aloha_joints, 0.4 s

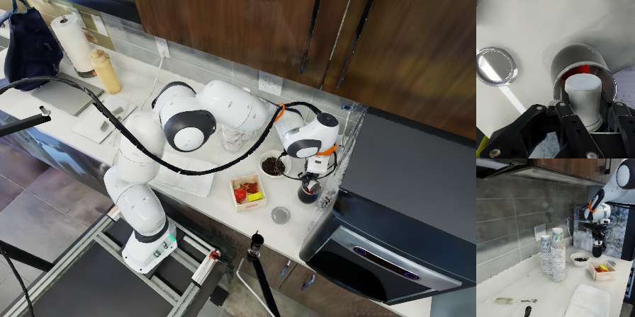R joints -17 25 -24 -108 7 132 71, 483 -415 143, -4 -9 -100, 91 -42 0, 35. Camera -139 -475 1106, 47 31 -82, 56 -83 0
[-0.290, 0.441, -0.425, -1.888, 0.123, 2.312, 1.239, 0.40]

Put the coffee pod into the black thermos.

[-0.301, 0.512, -0.415, -1.888, 0.159, 2.397, 1.216, 0.00]
